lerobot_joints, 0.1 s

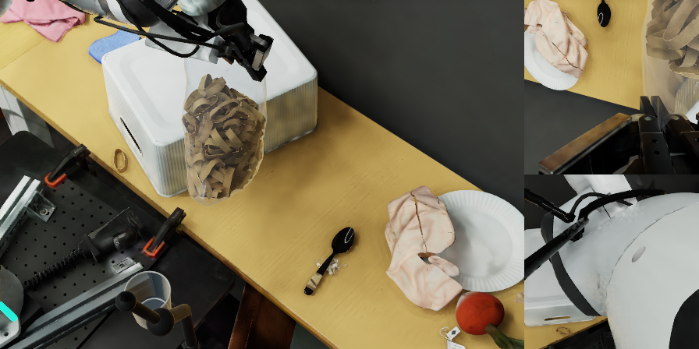R joints -3 -15 -14 -136 -28 138 -3, 500 -200 377, 23 -34 -91, -4 93 -35, 5. Camera -137 -742 1287, 44 37 -82, 64 -77 0
{"j1.pos": -3.1, "j2.pos": -15.5, "j3.pos": -13.6, "j4.pos": -136.4, "j5.pos": -28.2, "j6.pos": 138.2, "j7.pos": -3.4, "grip.pos": 6}

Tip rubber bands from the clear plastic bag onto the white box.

{"j1.pos": -1.9, "j2.pos": -7.9, "j3.pos": 3.1, "j4.pos": -130.5, "j5.pos": -46.1, "j6.pos": 113.5, "j7.pos": 25.7, "grip.pos": 0}
